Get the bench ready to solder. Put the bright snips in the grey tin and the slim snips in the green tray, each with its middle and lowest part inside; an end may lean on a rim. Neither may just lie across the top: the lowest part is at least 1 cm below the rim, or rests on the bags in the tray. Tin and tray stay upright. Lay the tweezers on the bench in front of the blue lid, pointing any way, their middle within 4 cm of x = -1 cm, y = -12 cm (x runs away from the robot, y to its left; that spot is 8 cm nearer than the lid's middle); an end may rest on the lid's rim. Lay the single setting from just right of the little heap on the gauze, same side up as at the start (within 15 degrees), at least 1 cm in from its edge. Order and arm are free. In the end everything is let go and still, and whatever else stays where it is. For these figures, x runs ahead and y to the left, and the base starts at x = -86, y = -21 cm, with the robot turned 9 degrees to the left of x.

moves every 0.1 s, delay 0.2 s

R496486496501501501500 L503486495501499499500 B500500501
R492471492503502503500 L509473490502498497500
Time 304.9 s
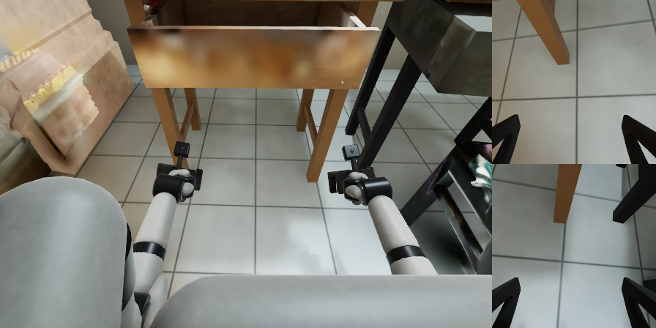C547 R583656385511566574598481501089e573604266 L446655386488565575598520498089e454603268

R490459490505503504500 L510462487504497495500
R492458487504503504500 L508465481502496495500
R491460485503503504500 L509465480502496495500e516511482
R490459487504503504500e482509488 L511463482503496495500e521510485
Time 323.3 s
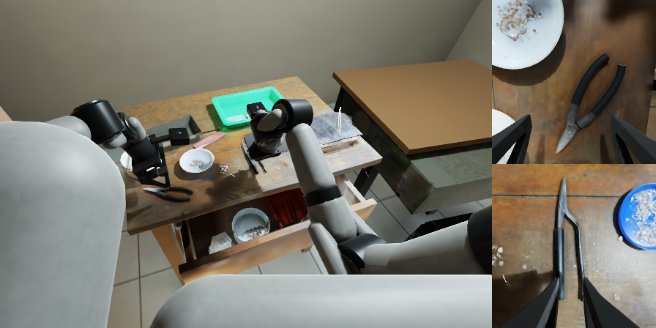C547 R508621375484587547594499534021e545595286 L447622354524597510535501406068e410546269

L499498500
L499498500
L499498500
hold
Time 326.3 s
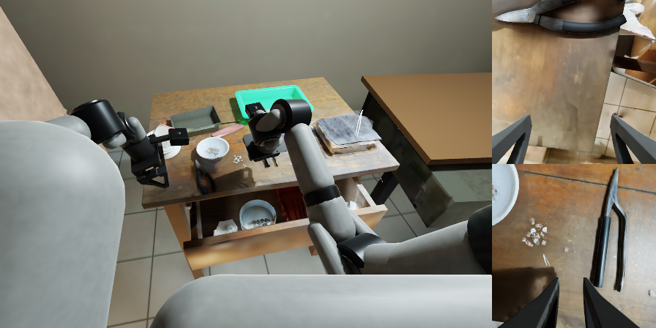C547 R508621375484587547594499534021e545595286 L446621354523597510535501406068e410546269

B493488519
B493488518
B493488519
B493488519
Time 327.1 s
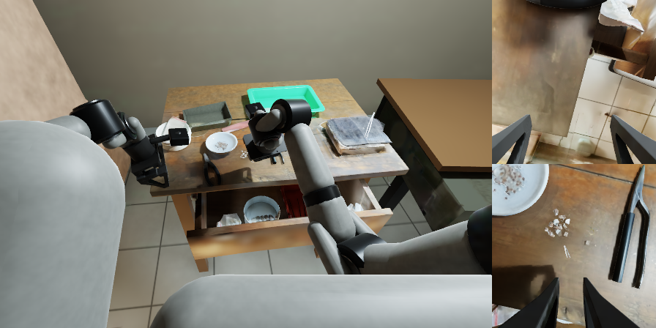C547 R508621375484587547594499534021e545595286 L446621354523597510535501406068e410546269

B493488518
B493488519
B493488519
B493488519
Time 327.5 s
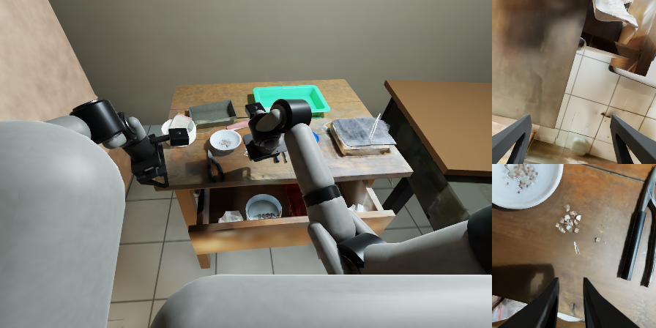C547 R508621375484587547594499534021e545595286 L446621354523597510535501406068e410546269

B493488519
B493488519
B493488519
B493488519
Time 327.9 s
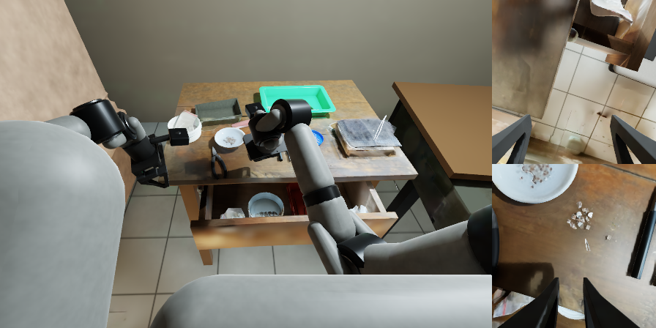C547 R508621375484587547594499534021e545595286 L446621354523597510535501406068e410546269

B493488518
B495491513
B496494507
hold
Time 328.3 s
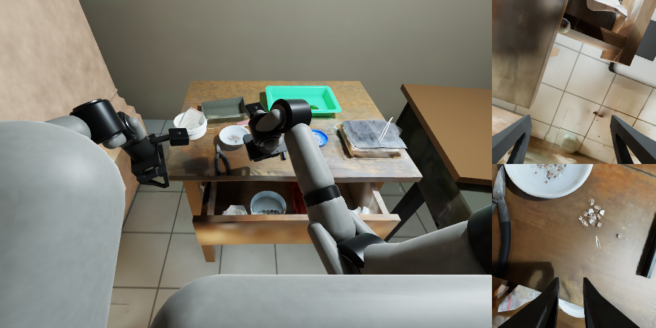C547 R508621375484587547594499534021e545595286 L446621354523597510535501406068e410546270

hold
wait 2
R502499502499501500500 L504499502501496499500
R504499503499502500500 L509499505501491499500
R507498506500503500500 L515498509503486498500
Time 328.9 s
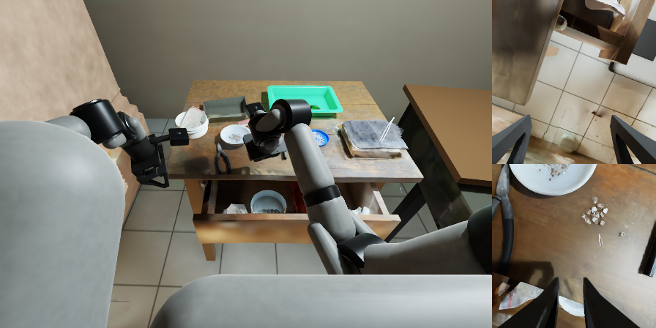C547 R507621375484587547594499534021e545595287 L445622354522597511539501408068e410548270

R510498507500504500500 L523496513505484497500
R512499508500505500500 L522497513505483497500
R511498508500505500500 L522500511504483497500
R512499509500505500500 L522500511503483496500
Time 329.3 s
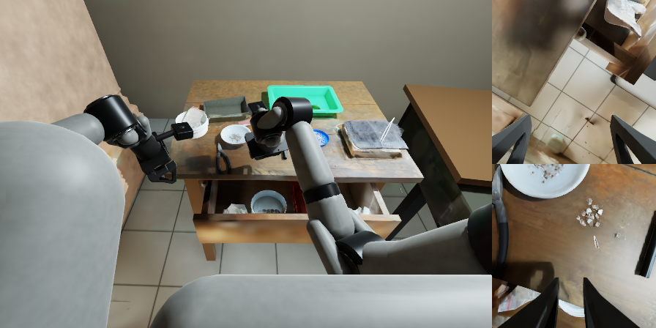C547 R510621377485587546595500530021e543594288 L451621359520596521560505420068e413555273

R512498510501506500500e489497500 L523499511504483496500
R513498511501506499500e488497500 L523499511504483497500
R510499508500505501500 L524500509503483496500
R512500508500506501500 L524500510503483496500
